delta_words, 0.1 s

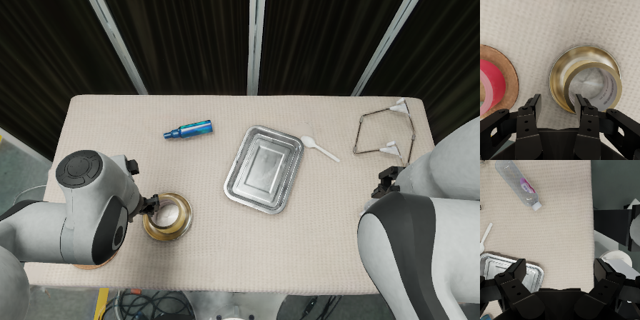R 256 565 119, 0 100 -1, -9 -1 -100, 85. L -256 763 174, -3 100 1, 96 2 28, 42. Camera 873, 0 92 39, 100 0 0

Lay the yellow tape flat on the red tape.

L right 12 down 19 away 5 tipnear 1 tipright 1 close 1
